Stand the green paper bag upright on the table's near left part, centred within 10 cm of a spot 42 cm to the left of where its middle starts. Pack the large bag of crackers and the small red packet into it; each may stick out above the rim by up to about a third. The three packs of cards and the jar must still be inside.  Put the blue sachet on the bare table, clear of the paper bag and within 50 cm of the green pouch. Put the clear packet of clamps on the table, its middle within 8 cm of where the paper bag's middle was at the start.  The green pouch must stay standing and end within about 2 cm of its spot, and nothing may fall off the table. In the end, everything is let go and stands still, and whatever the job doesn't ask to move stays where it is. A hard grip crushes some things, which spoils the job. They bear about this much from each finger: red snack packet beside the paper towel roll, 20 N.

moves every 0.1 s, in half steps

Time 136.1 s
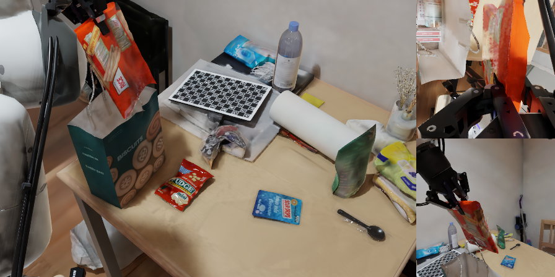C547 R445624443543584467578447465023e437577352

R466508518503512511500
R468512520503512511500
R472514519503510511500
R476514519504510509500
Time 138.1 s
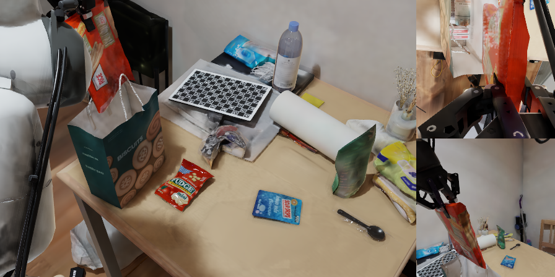C547 R436625448530591470582460458023e437581356

R502496494
R502498494
R504498493
R504498493
R504498493
R504498493
R498520491499502498500
R495544488499504496500
R495572488
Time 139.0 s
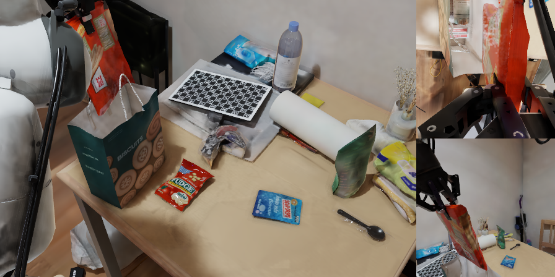C547 R436627448530590469581458458023e437581356

R498592493
R502572494
R505574491
R507576489
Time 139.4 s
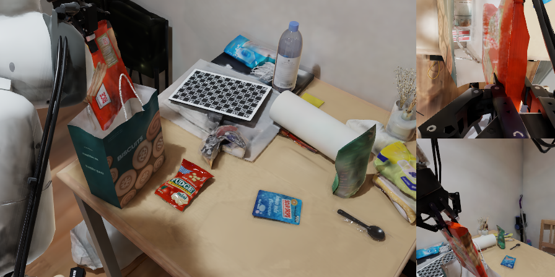C547 R436639448532589468580457458023e438580355

R505560491
R507568487
R510576486
R507564487
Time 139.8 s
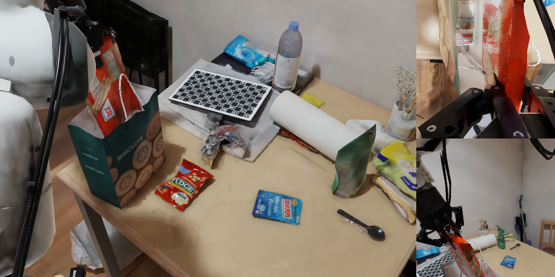C547 R437650447532589468580457458023e439578353

R510572486
R512578487
R509562488505500503500
R512564487
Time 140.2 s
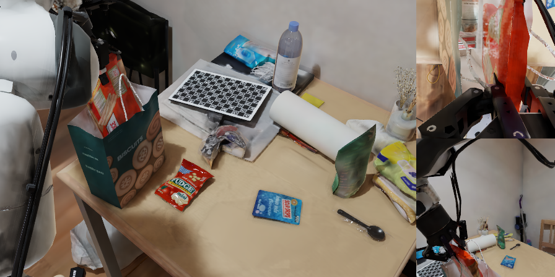C547 R439660446532589468580457458023e440578353

R511560489
R509556490
R506550491
R506542493504502501500
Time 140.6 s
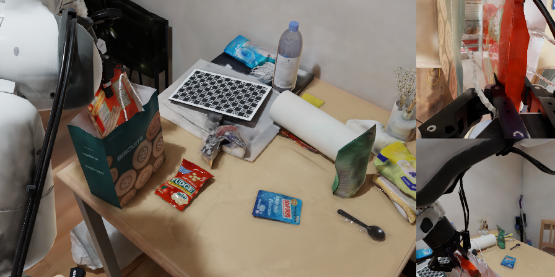C547 R440669444531589468580457458023e441578353

R503536497
R502524501
R501522502
R503522505504500499500
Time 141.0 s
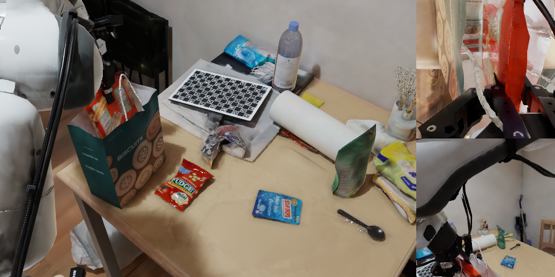C547 R440672443531589467579456458023e441578353

R503524505
R504526507
R504528507
R504526509
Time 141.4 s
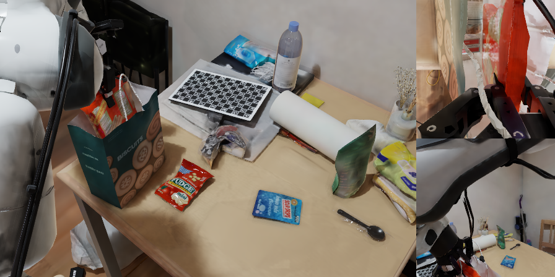C547 R440674442531589467579456457023e441578353

R504520509
R503516511
R505512512
R505510512
R505510512
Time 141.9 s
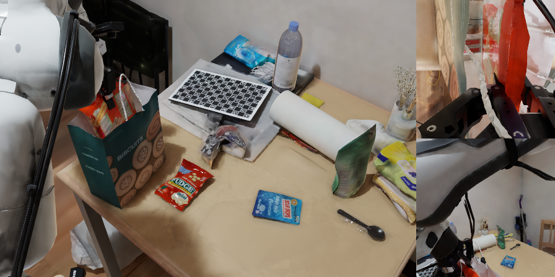C547 R440675442531589467579456457023e441578353

R505510512
R504508509
R503506505
R501504502
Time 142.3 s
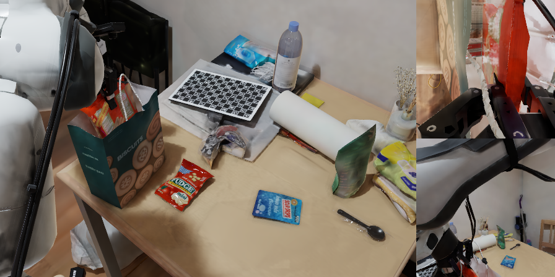C547 R441677444531590469579457457023e442578353

hold
hold
hold
hold
R498498501500500500514
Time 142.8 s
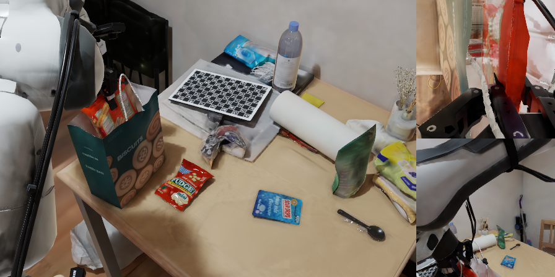C547 R441677444532590469579457457025e442578353

R498498499500500500514
R498498499500500500511
hold
hold
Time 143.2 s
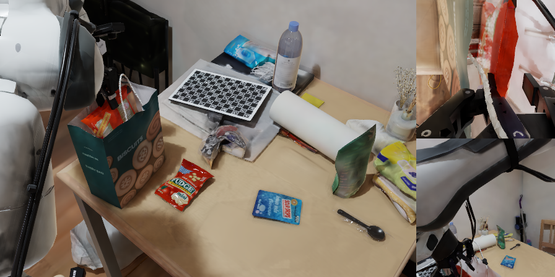C547 R441677444532590469579457457037e442578353

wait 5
R500468500504500507500
R499438502510500517500
R519422515515500523540
R541416525518498527540
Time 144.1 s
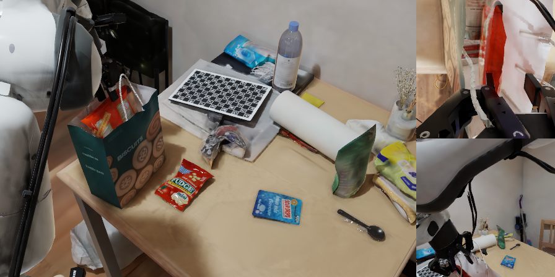C547 R442669446527592473581463454046e442576350

R563442535517498523538
R574472542516498519528
R575496547512496516518
R554510539507496514508
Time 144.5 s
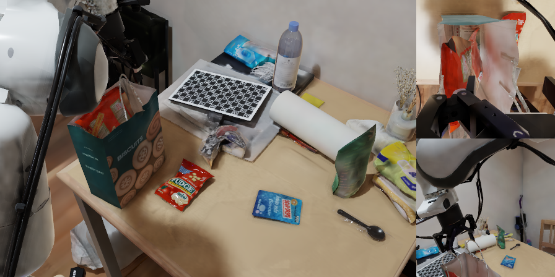C547 R454662451522596482582472451079e446573346

R551516541507496512500
R554520547509496513500
R564524554511496513500
R554522545509498513500
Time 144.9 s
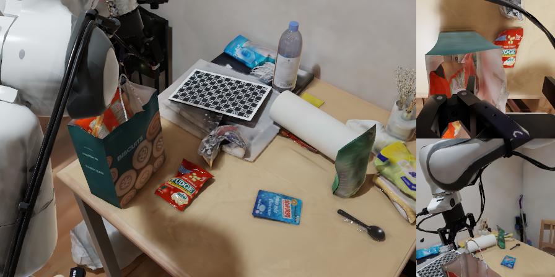C547 R464663457520597487583476449079e449574347

R557534542509498513500
R556546540509498513500
R563556537511496513500
R550550530509496513500
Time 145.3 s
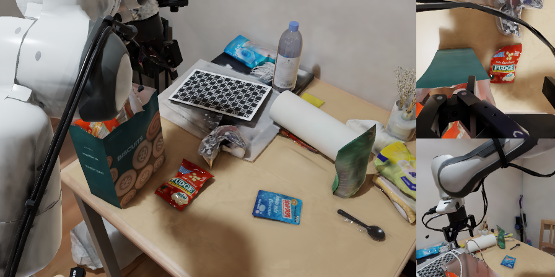C547 R474668462519598493583480448079e452576349

R548560521509496513500
R544570514509496513500
R547580510509496513500
R536570503507498512500e542516505
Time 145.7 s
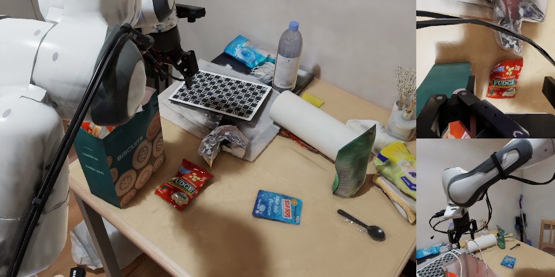C547 R483676464516599497583485447079e456579351

R535576499507498512500e545516504
R534580497508496510500
R538586496510496509500
R530574496507494506500
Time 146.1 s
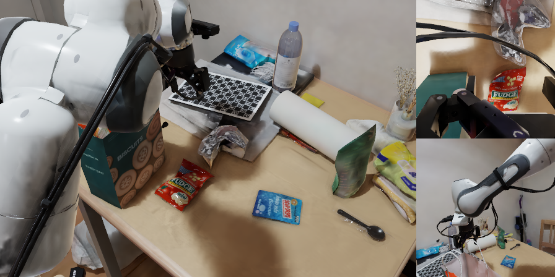C547 R489687464513599502583490445079e461581351

R531576494507494506500
R535578495509494506500
R539584494509496506500e555526502
R535574493507496506500e553526502
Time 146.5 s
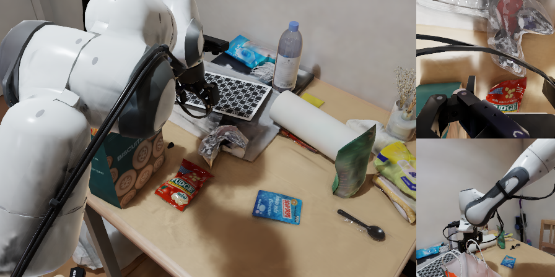C547 R495697463511599505584493445079e465583352

R531570494507496506500
R521560497507498506500
R515552498507498506500
R511544499507496506500
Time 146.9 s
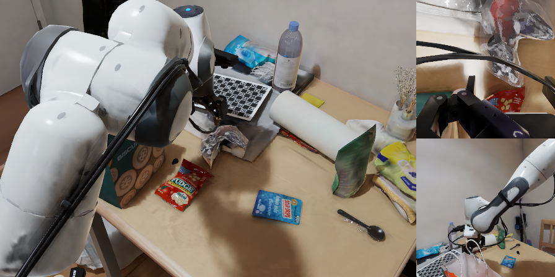C547 R500705462510599508583496445079e471586353

R511538499505496505500e540522496
R509534498505496505500e543520495
R506530500505498505500
R506528500505500505500
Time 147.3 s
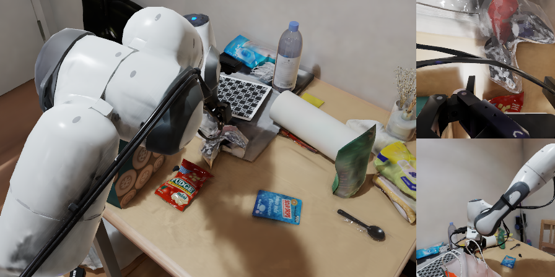C547 R502709462509599510584497446079e474588353

R504528501503500505500
R502526501
R499522502e533518494
R499516502e531516492
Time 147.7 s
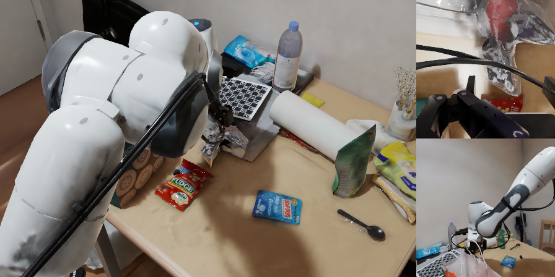C547 R503711462509599510585497447079e476590353

R499512504503502505500
R499510502503502505500
R497508503
R495508505
